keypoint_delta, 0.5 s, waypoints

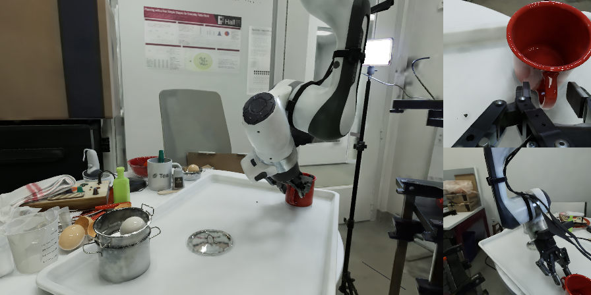R 203 265 710, 40 71 59, 83 0 -56, 46. Camera 323, 0 20 98, 100 -1 0

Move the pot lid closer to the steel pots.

R482465474504501496496502499
